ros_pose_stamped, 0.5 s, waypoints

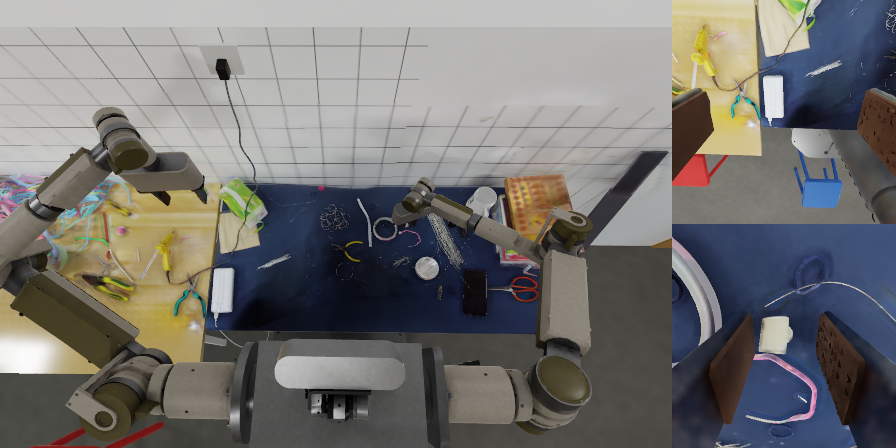R 536 -249 21, 0 0 -100, 35 -94 0, 36. L 420 379 467, 1 -1 -100, 5 -100 1, 84. Camera 42 -3 1260, 37 1 -93, 1 -100 -1
right_pose: {position: {x: 0.5363, y: -0.2486, z: 0.0207}, orientation: {x: -0.984, y: -0.179, z: 0.001, w: 0.001}}
right_gripper: {position: 0.0356}
left_pose: {position: {x: 0.4197, y: 0.3786, z: 0.4666}, orientation: {x: 1.000, y: 0.024, z: 0.004, w: 0.007}}
left_gripper: {position: 0.0840}

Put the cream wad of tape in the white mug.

right_pose: {position: {x: 0.5364, y: -0.2489, z: 0.0165}, orientation: {x: -0.983, y: -0.182, z: 0.000, w: 0.004}}
right_gripper: {position: 0.0360}
left_pose: {position: {x: 0.4207, y: 0.3806, z: 0.4682}, orientation: {x: 1.000, y: 0.024, z: 0.005, w: 0.007}}
